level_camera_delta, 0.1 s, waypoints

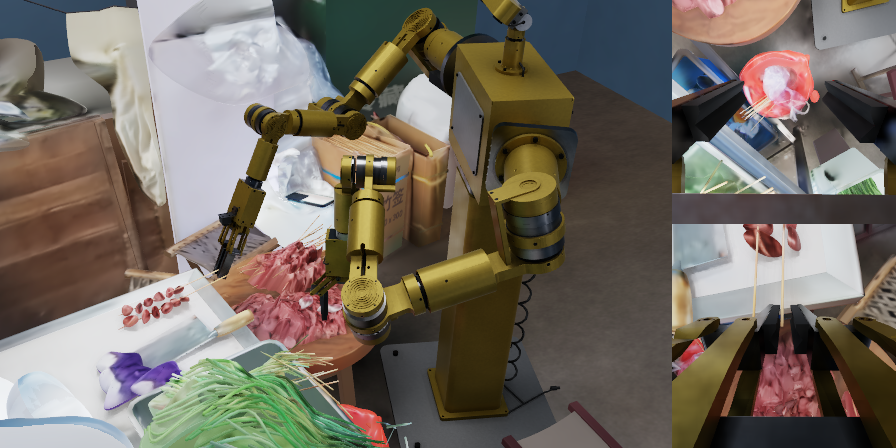R -278 1178 1522, -36 86 -36, -46 17 87, 11. L 20 1149 1313, 0 100 0, 100 0 -10, 77. Camera 1369, 0 56 83, 100 0 0

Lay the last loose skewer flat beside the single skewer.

R504484506500501500501 L500500500500500500501
